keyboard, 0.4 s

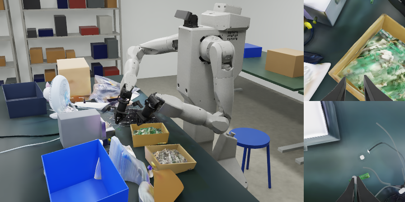R -233 835 1866, -31 95 -8, -29 -1 96, 3. L -73 752 1669, -42 82 37, 65 -1 76, 24. Camera 892, 0 34 94, 100 0 0

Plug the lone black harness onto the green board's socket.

R> d7 r1 w21 e1 x3
